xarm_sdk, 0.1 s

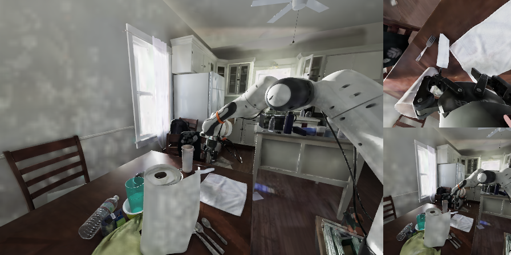R 681 -265 128, 13 6 -99, -87 48 -9, 85. Camera 246 481 564, 60 -77 -22, -78 -62 2
arm.set_servo_cartesian([681.0, -265.2, 128.2, -175.0, 6.5, -118.4])
arm.set_gripper_position(850)

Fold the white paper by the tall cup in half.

arm.set_servo_cartesian([681.1, -266.6, 130.3, -175.3, 5.9, -118.8])
arm.set_gripper_position(848)
